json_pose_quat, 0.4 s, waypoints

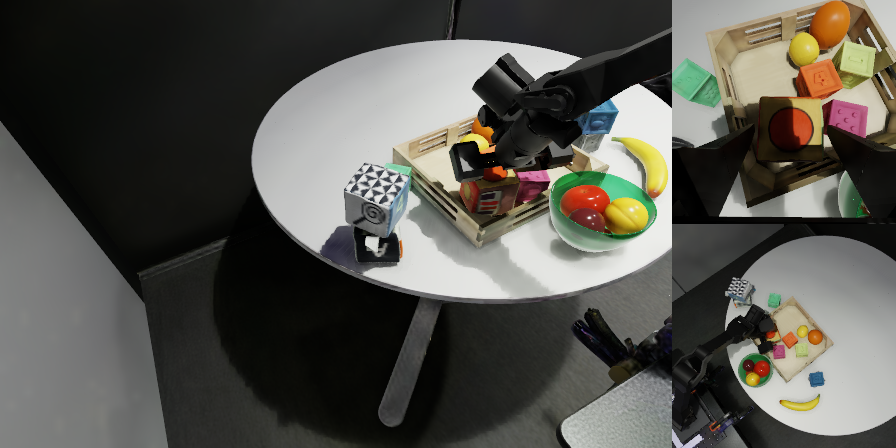R 482 88 89, 48 -15 -87, -30 -95 0, 86. Camera 64 545 572, 66 -23 -72, -42 -90 -10
{"arm": {"position": [0.482, 0.088, 0.089], "rotation": [0.039, 0.955, -0.148, 0.255], "gripper": 0.086}}

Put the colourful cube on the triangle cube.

{"arm": {"position": [0.491, 0.086, 0.070], "rotation": [0.039, 0.955, -0.146, 0.255]}}
